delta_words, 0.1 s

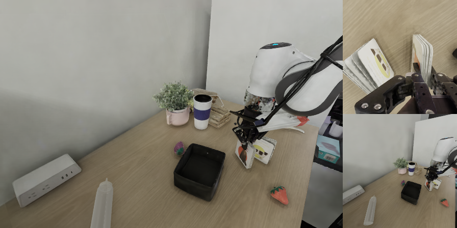R 259 428 456, -1 100 1, -98 0 -20, 14. Camera 516, -2 53 85, 100 4 0

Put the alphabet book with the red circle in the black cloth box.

R right 3 up 49 near 3 tipaway 0 close 14
